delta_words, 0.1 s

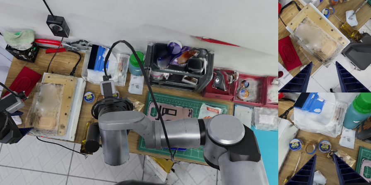R -87 886 224, -11 79 60, 98 0 18, 43. L -347 788 133, 34 91 26, 61 0 -79, 57. Camera 961, 0 96 27, 100 0 0

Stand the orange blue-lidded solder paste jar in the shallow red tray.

R left 1 away 1 tipaway 0 open 1 L right 0 tipaway 0 open 1
